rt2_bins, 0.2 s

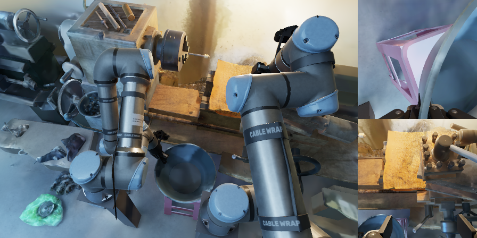R 370 -313 420, 47 -1 -88, 0 -100 2, 87. L 272 66 -247, -11 -40 -91, -24 -88 42, 4. Camera -215 -136 960, 55 13 -83, 24 -97 0

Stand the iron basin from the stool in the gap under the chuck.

0 128 128 128 128 128 128 0 128 128 130 128 128 129 254
